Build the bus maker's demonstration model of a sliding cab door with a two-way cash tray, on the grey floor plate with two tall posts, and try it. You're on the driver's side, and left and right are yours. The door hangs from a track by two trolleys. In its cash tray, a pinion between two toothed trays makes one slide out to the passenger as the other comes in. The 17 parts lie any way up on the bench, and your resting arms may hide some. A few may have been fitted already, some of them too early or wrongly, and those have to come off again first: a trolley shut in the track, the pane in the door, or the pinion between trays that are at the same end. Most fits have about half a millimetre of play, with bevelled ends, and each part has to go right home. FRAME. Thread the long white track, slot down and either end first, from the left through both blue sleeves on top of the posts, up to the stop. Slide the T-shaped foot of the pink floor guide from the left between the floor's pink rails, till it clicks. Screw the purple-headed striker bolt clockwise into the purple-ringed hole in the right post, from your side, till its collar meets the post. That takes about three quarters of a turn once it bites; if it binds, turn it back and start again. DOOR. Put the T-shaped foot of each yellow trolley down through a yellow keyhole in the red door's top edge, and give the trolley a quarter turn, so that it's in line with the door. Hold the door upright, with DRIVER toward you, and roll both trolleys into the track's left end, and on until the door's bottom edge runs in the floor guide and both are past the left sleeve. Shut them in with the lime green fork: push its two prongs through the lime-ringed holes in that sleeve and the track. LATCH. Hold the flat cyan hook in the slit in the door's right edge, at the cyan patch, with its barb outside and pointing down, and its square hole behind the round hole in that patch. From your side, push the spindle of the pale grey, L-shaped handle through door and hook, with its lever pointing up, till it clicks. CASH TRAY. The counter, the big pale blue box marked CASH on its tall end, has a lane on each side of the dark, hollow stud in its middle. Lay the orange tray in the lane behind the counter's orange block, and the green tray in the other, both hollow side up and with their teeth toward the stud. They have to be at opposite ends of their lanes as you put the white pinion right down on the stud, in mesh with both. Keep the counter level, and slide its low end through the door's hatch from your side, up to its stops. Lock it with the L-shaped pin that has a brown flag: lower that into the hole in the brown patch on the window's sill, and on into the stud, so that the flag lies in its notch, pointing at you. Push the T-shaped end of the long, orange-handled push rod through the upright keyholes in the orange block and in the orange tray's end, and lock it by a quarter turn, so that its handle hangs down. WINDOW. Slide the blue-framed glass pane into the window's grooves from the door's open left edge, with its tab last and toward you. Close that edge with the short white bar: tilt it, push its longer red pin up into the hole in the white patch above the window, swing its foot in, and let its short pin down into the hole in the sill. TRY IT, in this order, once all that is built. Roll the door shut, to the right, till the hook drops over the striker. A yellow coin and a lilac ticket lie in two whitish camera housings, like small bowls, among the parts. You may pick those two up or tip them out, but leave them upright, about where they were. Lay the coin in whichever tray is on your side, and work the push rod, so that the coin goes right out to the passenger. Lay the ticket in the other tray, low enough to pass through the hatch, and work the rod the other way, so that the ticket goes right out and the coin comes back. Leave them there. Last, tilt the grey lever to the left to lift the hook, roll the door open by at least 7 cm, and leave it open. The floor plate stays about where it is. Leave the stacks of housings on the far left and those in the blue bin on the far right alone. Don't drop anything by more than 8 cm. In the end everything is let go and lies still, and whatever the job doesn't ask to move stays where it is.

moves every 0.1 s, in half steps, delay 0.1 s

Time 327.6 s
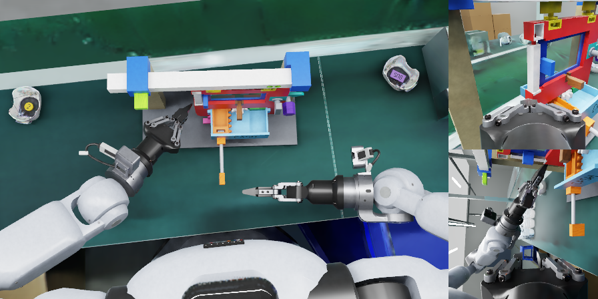C580 R512767276402522499522597509024e642696235 L481781324555536575581497442000e371724217

R556516554510486477500 L468486470496502506500
R553514552510488479500 L468482470498502506500
R558516554510484475500 L464480469493510516531
R570514561516488473500 L458482469488516523531
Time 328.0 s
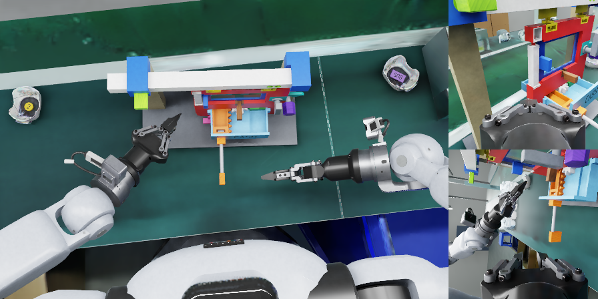C580 R522770284407536490534593516024e642692237 L476780318556541572580499439003e368715213

R543504545511494483500 L472478492497508516524
R515504519500494494500 L490488503502500504507
R532514530501484486500e464392618 L477490488493508516500
R568522559506474472500e444358648 L454486475488518531500
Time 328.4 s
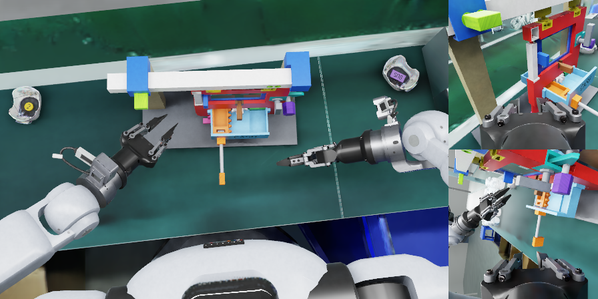C580 R531771291413547487543587524024e639683244 L471778313555553565574504433030e365702210

R583532578511470461500 L435474483490522535500
R587530574511476463500 L431480487488520533500
R583526576512478465500 L414488498488518533500
R583528574512478467500e424430583 L404496503490520535500
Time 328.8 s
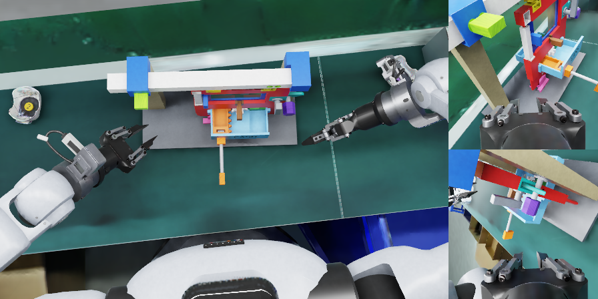C580 R547777305432569475557571541024e628663266 L458776307550572549560513421030e365691207

R574526565510480471500e418434581 L401502513492516532500
R572528555508484470500 L411504516492512526500
R555524542508488478500 L423506517493508520500
R542518537505490484500e447474542 L437504518495506516500
